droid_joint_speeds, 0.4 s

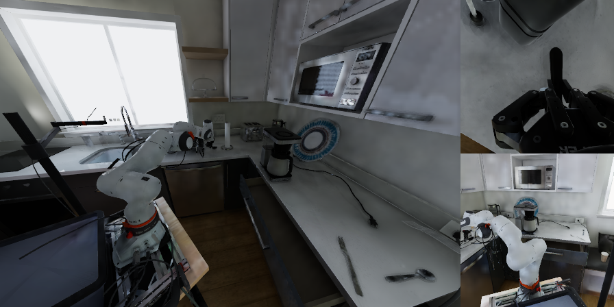R joints 33 62 -2 -49 15 136 98, 746 502 59, 28 35 -89, 91 20 36, 20. Camera 14 -583 619, 61 65 -45, 73 -69 0

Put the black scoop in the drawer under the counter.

[0.00, -0.01, 0.00, -0.01, 0.00, 0.00, 0.00, 1.00]
